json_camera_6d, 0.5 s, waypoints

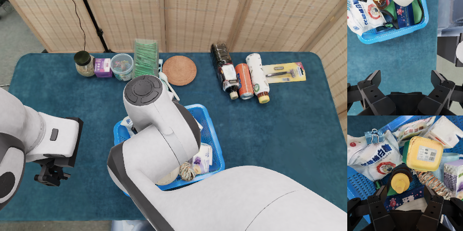R -49 78 688, 1 38 93, 96 24 -11, 64. L -258 102 545, 1 39 92, -4 92 -38, 85. Camera 842, 0 -38 -93
{"right": {"position": [-0.049, 0.078, 0.688], "rotation": [0.269, -0.893, 0.360, 0.963, 0.244, -0.115], "gripper": 0.064}, "left": {"position": [-0.258, 0.102, 0.545], "rotation": [0.999, 0.034, -0.028, -0.042, 0.922, -0.385], "gripper": 0.085}}

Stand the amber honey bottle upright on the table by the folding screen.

{"right": {"position": [-0.058, 0.086, 0.726], "rotation": [0.269, -0.892, 0.364, 0.963, 0.247, -0.105], "gripper": 0.064}, "left": {"position": [-0.258, 0.102, 0.545], "rotation": [0.999, 0.034, -0.028, -0.042, 0.922, -0.385], "gripper": 0.085}}
